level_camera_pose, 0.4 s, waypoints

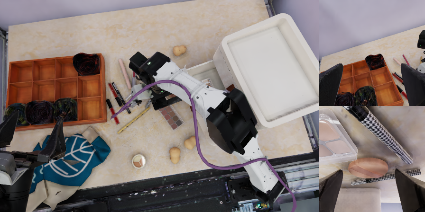R 53 748 246, 17 98 5, -34 1 94, 80. L -272 446 76, 15 -13 98, 98 15 -13, 89. Camera 764, 0 97 23, 100 0 0
R513687311517598505466501594080 L432612269515487598598515487089

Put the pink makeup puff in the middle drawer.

R513688311517598505466501594081 L432611269
